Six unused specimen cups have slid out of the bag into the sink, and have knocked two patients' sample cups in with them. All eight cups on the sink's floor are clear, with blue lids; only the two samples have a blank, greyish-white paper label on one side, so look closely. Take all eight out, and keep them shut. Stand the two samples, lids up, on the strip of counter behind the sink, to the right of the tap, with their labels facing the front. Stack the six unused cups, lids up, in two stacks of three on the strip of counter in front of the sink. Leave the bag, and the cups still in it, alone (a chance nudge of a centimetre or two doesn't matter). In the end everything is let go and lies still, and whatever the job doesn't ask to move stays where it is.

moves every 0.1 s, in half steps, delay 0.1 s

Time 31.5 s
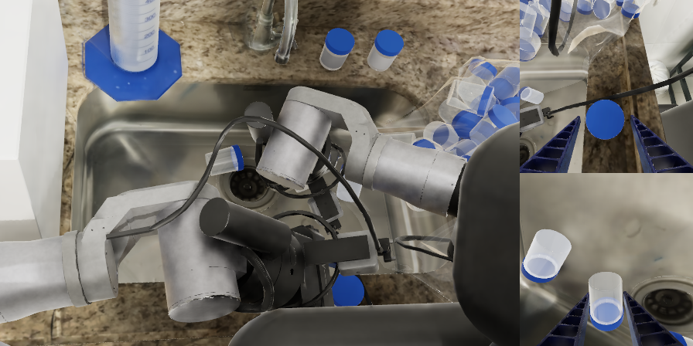C562 R557734368528593522415535461042e588641314 L559686303576565507509500400066e445640279

R500500502500500502489 L472474499
R500500502500500502489 L466468498
R502500502500500500489 L462466498
L454448504498502508500
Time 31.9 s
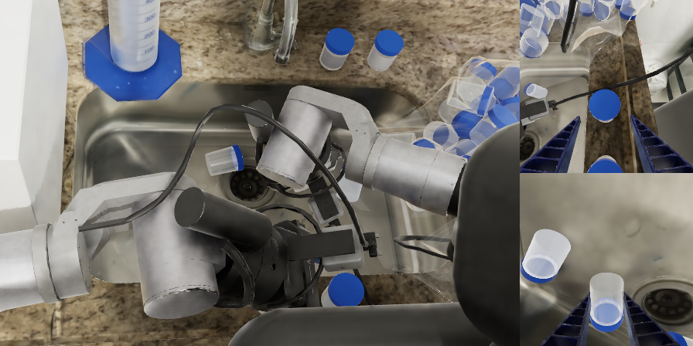C562 R556734368528594521415534461040e588640314 L553681302576565507509500400066e439632278

L446428510493504518500
R494488498498496500490e505486512 L437406521495504524500e487412529
R486474493498492500490e509480516 L431394525495504528500e495414528
R457468480496470498490 L425390527495500524500
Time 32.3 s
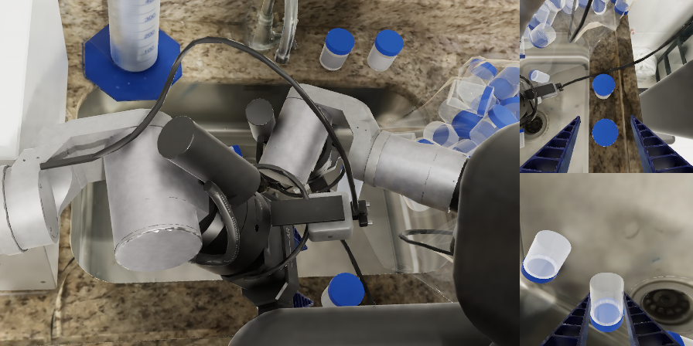C562 R556732367527594521415534459040e589639315 L540666303566575499506493400066e435616280

R432472459490452498490 L421392526495496520500
R410472444484430499490 L417400520489488516500
R399472435480416501490 L415402516485480511500
R421460442482408505490 L421414514482476507500
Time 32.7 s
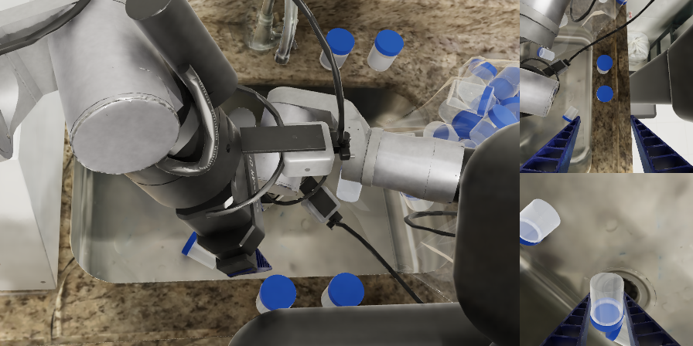C562 R542726358520596522440529425040e590636317 L523644305555583494512485402066e433600279

R444448453482402509490 L431426513480474505500e493472478
R479436471485400511490 L469478523486468503500e498496494
R489428475489400518490 L504526534492464504500
R503432480497404524490e598484510 L526572535492454504500
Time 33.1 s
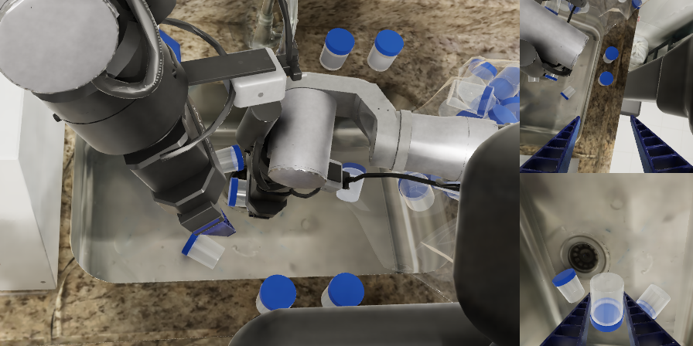C562 R532716349498599516507516401040e599630321 L513635309553585496533475409066e431594274

R503436480503404528490e594494498 L540596540494444504500
R505446476509410528490 L545612532496442502500
R503450480517414533490 L549616530500442496500
R507454478523418533490 L551618526500444490500
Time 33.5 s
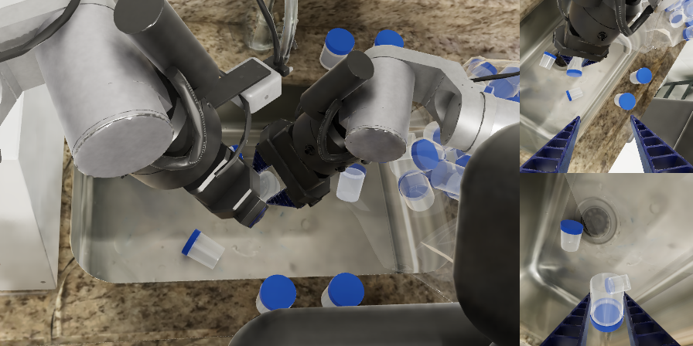C562 R533703346470595509566528430040e618627321 L521655320549586517569474433066e432601277

R511456478528422535490 L553616524503448486500e521612525
R509460478529436531490e568514467 L553614520501448474500e520638493
R511466482527448529490e556518464 L551614520500444462500
R505472482521460525490 L530586505498446452500
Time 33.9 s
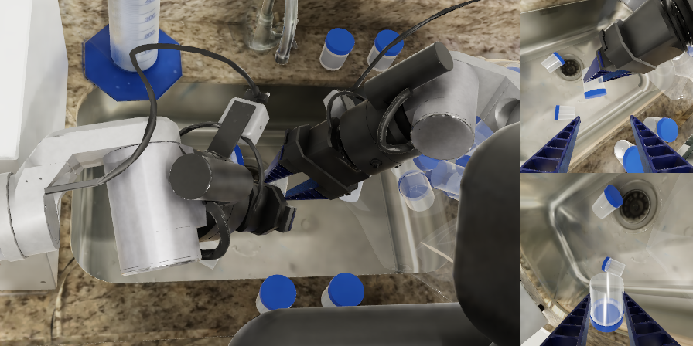C562 R536695342445583504581555481040e633627316 L531677328549577541586464464066e435622277

R506480490519472517490 L510554492498448446500e502596364
R500488492510486508490 L493524488498460452500
R500496496 L489506485498468456500
L488500497499476468500
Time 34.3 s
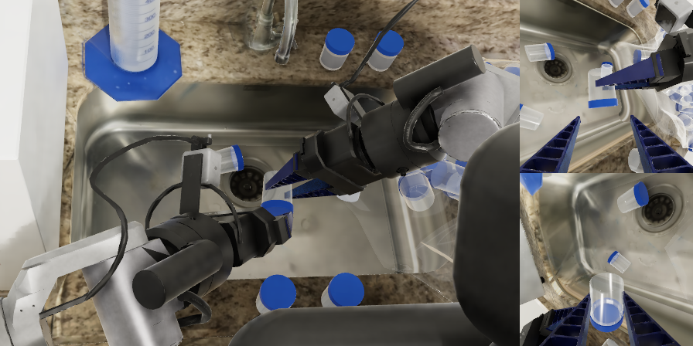C562 R537691340436577502577564501040e639629313 L533686328557556560575434491066e436639255

L496504500499484474500
L498502506501490486500
L496506502e509510484
hold
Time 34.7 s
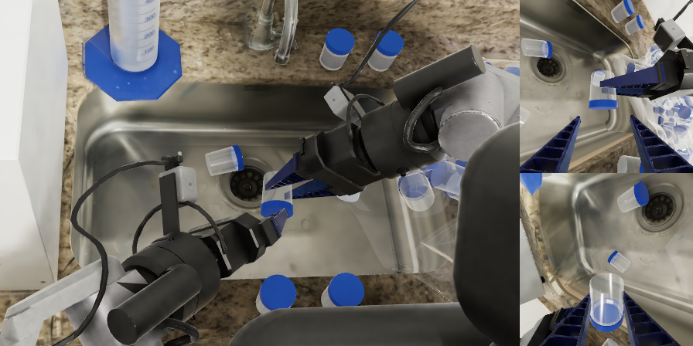C562 R536691340436577502577564501040e639629313 L533686328559548566564424498066e438642243

hold
hold
hold
L510512508498504500500
L519524517494506500500
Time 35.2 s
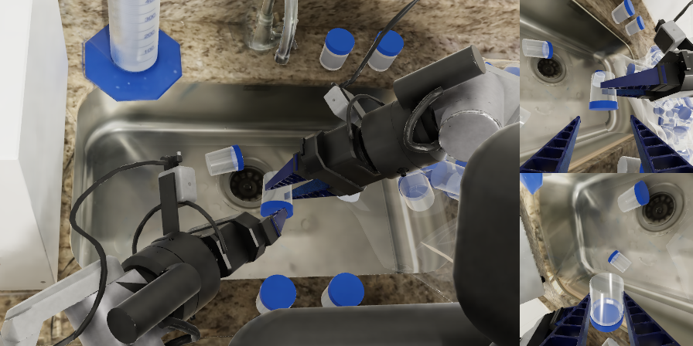C562 R536691340436577502577564501040e639629313 L533686328559548565564423498066e439643244

L525528525496504502500
L527526527498504502500
L521518519498502500493
L509510512500500500493
